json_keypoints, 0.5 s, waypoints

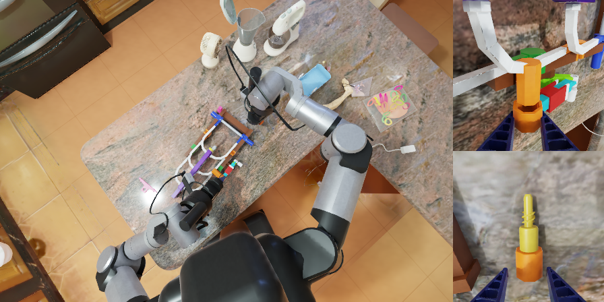R 424 -336 34, 1 0 -100, 25 -97 0, 38. L 268 -90 51, 30 -58 -75, 34 -67 66, 26. Camera 223 -84 960, 15 -7 -99, -43 -90 0
{"right": {"points": [423.7, -336.8, 153.5, 417.2, -308.4, 33.5, 431.6, -364.6, 33.5]}, "left": {"points": [232.1, -19.5, 141.0, 276.3, -105.0, 65.8, 260.5, -74.2, 35.6]}}

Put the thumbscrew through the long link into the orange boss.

{"right": {"points": [422.6, -337.8, 139.4, 416.3, -309.3, 19.4, 430.7, -366.2, 19.4]}, "left": {"points": [232.2, -19.5, 141.2, 271.9, -96.3, 57.4, 265.0, -82.9, 44.3]}}
